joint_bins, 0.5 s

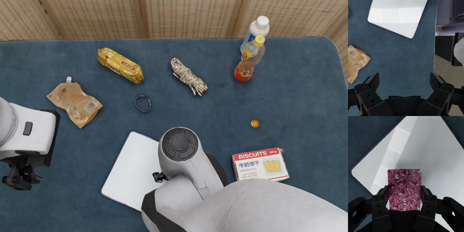R joints 15 5 15 -156 -3 161 141, 340 -44 67, -1 0 -100, -45 89 1, 52. L joints -1 -40 -1 -153 1 112 44, 327 247 313, -3 2 -100, -100 1 3, 85. Camera 217 -29 872, 36 -1 -93, 2 -100 1

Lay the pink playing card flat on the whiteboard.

136 147 121 131 106 144 141 35 128 128 128 128 128 128 128 255
